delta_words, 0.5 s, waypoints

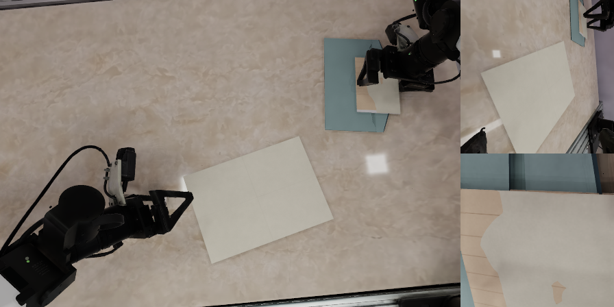R 311 728 340, -24 97 1, 97 24 -4, 95. L -116 645 80, 71 57 42, 64 -77 -4, 93. Camera 752, -2 97 25, 100 2 0

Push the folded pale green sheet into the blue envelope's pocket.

R left 7 up 2 away 3 tipaway 1 open 1 L up 1 tipaway 0 open 1
